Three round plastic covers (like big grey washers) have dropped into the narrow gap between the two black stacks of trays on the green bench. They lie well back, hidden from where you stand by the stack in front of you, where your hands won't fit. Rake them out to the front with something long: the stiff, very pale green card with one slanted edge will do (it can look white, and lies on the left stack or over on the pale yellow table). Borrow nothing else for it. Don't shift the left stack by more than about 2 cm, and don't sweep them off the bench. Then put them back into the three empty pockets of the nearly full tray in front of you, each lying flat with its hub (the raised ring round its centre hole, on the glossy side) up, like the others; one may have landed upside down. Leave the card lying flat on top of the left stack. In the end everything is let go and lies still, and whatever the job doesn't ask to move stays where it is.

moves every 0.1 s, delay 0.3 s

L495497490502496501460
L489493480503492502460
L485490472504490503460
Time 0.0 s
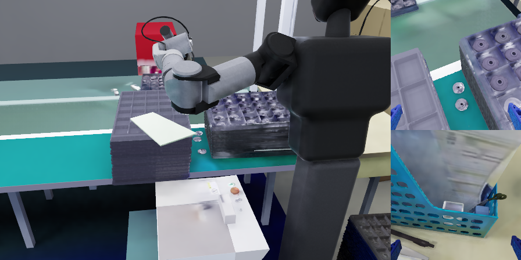C528 R676646625472558576592496538104e716618514 L495616577521558579596502474104e496582459

L485489470505489503471
L487491474504490503483
L487491474504491503494
L485490471504490503500
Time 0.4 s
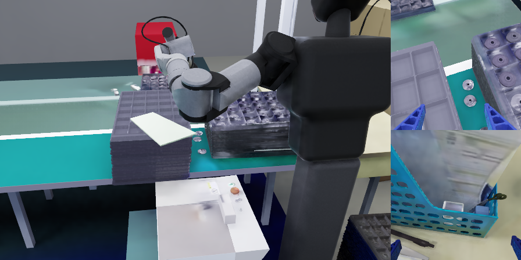C528 R676646625472558576592496538104e716618514 L491614570512556582598505483059e501584452

L486491473504490503500
L486490473504490503500
L484489471504489503500
L486490474504490503500
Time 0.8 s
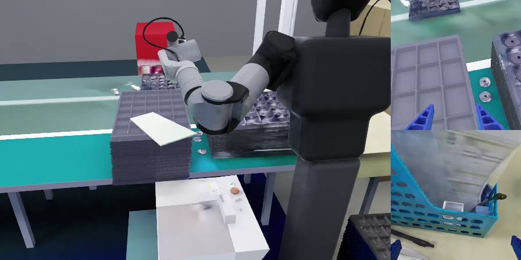C528 R676646625472558576592496538104e716618514 L484609557496550587600509500042e514588440

L487490474504491503500
L486490472504490503500
L487491474504490502500
L493495486502495502500
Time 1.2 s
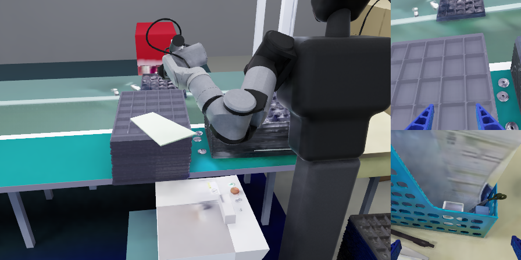C528 R676646625472558576592496538104e716618514 L478605546481544588598513515042e526591434

L494495489502496502500
L493495487502495501500
L493495487502495501500
L495496490502496501500
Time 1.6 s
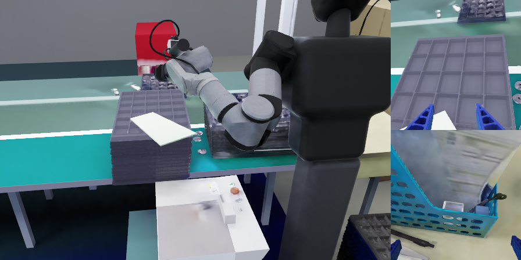C528 R676646625472558576592496538104e716618514 L474603538470540587595515526042e535594431

L496496492501497501500
L497497493
L498498494501498501500
L497498494
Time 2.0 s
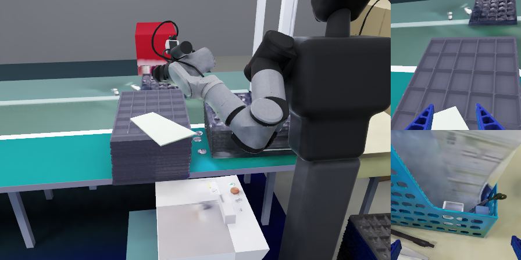C528 R676646625472558576592496538104e716618514 L471601533464537586593515532042e540595430

L498498496501498501500
L497498496
L497498496501498500500
L498499497
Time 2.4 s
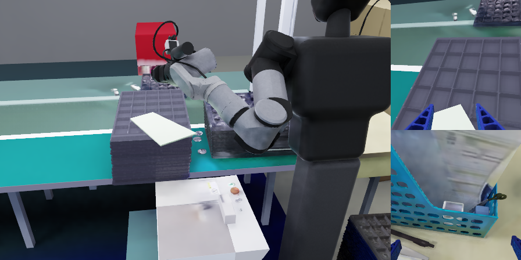C528 R676646625472558576592496538104e716618514 L470600531462536585592516535042e542596430

hold
hold
hold
L499500500e500500500
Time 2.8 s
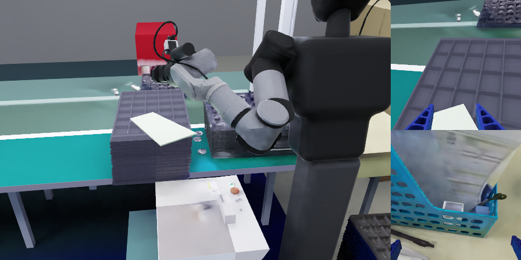C528 R676646625472558576592496538104e716618514 L469600530460535585592515537042e543596430

L496500500501498499500e500499500
L491502500503496498500e499497499
L486504500504495497500e498495499
L481506498505493495500e497493499
L478507497506492495500e497492498
L476510496507491494500e497491498
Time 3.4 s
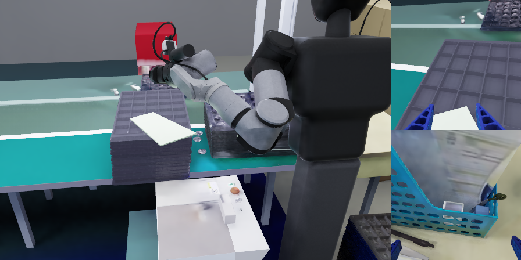C528 R676646625472558576592496538104e716618514 L467600530457533584590513541042e543595430

L474513494508489494500e497490498
L473516492508488494500e497489498
L475518490508489493500e496488498
L476520487509489494500e496487498
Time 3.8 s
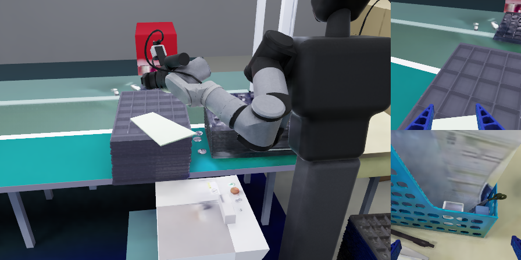C528 R676646625472558576592496538104e716618514 L458603529449528581585502552042e542592429

L477523484509488494500e497487498
L481526481509489494500e497486498
L486526480509491495500e497485498
L491527477508492496500e498485499
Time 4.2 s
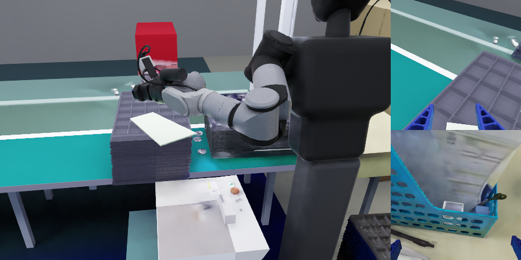C528 R676646625472558576592496538104e716618514 L447609524438522575575487565042e540587428

L498527476508493496500e499486499
L503526474509494495500e500488499
L509525474509496496500e499486499
L515523474508498496500e498484500
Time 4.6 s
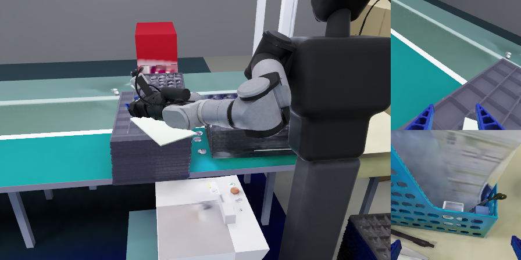C528 R676646625472558576592496538104e716618514 L442618516430516570565473571042e539581428

L521522474508500495500e499484500
L526519475508501494500e499484500
L531517475508502494500e500484501
L534513477508503493500e500485501
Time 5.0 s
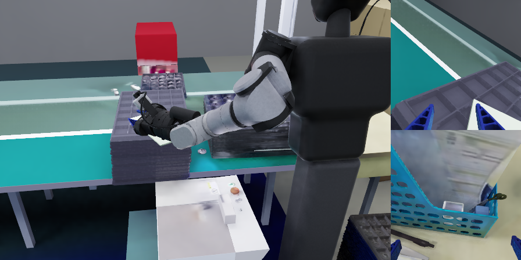C528 R676646625472558576592496538104e716618514 L447626507428510568560459569042e539575428

L536511477507504492500e500485501
L538507478507505492500e500486502
L538505480507505492500e500487502
L536503481506505492500e500488502
